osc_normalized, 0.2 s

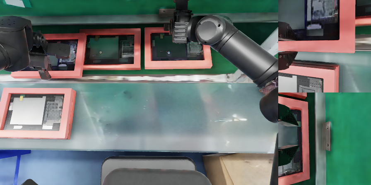R 670 -113 133, 58 0 -82, 0 -100 0, 45. L 480 429 92, 0 25 -97, -100 0 0, 24. Camera 149 1 852, 30 5 -95, 2 -100 -4

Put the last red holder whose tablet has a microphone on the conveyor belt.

[0.000, 0.000, 0.000, 0.000, 0.000, 0.000, 0.17, 0.066, 0.072, -0.028, -0.003, 0.002, -0.004, 0.76]
